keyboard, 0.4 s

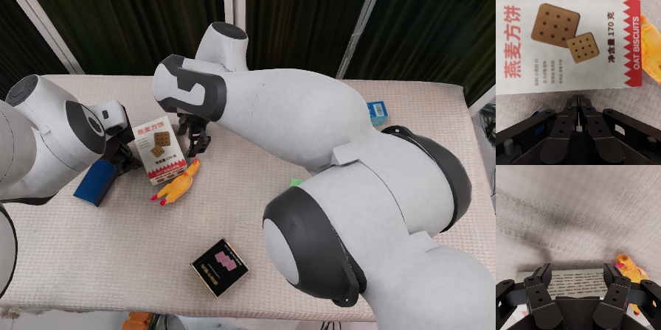R -154 820 408, -37 89 -26, 41 -10 -91, 63. L -278 820 351, 29 96 1, 39 -11 -91, 2. Camera 847, 0 92 39, 100 0 0

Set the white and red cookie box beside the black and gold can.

R> a14 s6 x1 L> d14 w6 x1
